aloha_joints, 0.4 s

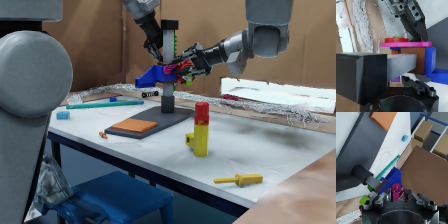R joints 19 61 -99 59 -68 15 64, 482 9 154, -15 94 -30, -56 17 81, 31. L joints -53 -73 121 -100 -60 23 -5, 559 80 145, 50 -15 -85, -82 24 -52, 27. Camera -270 -672 272, 71 66 -24, 68 -73 1
[-0.929, -1.281, 2.109, -1.743, -1.043, 0.405, -0.094, 0.27, 0.331, 1.061, -1.734, 1.023, -1.185, 0.256, 1.112, 0.30]

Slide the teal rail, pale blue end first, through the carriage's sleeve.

[-0.968, -1.162, 2.086, -1.847, -1.236, 0.508, -0.125, 0.40, 0.776, 0.958, -1.794, 1.465, -1.382, 0.328, 0.707, 0.60]
